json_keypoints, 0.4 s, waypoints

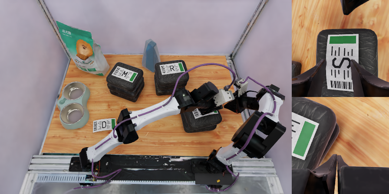R 281 -395 128, 53 56 -63, 60 -78 -19, 0. L 254 -283 182, 32 -73 -61, -95 -24 -20, 43. Camera -156 6 947, 51 2 -86, 2 -100 -1
{"right": {"points": [217.6, -462.3, 204.5, 275.0, -387.0, 130.2, 287.1, -402.5, 126.4]}, "left": {"points": [215.6, -196.2, 255.1, 223.9, -290.9, 175.4, 283.4, -275.7, 188.2]}}

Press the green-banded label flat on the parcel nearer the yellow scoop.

{"right": {"points": [217.7, -462.4, 204.4, 275.2, -387.0, 130.2, 287.2, -402.5, 126.4]}, "left": {"points": [211.7, -190.7, 219.7, 224.4, -276.9, 133.4, 272.4, -266.0, 144.2]}}
